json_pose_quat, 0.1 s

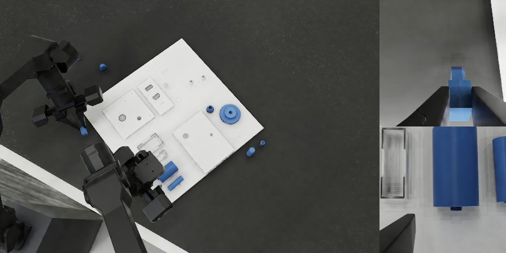R 254 -48 74, 36 -22 -91, -52 -86 1, 49. L 326 201 44, -40 -40 -83, 67 -74 4, 9. Camera 185 -180 897, 27 11 -96, 34 -94 -1
{"right": {"position": [0.254, -0.048, 0.074], "rotation": [0.060, 0.941, -0.261, 0.206], "gripper": 0.049}, "left": {"position": [0.326, 0.201, 0.044], "rotation": [0.123, 0.892, 0.341, -0.269], "gripper": 0.009}}

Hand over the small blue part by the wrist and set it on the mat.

{"right": {"position": [0.256, -0.049, 0.070], "rotation": [0.059, 0.941, -0.260, 0.207]}, "left": {"position": [0.326, 0.201, 0.041], "rotation": [0.122, 0.890, 0.341, -0.275], "gripper": 0.004}}
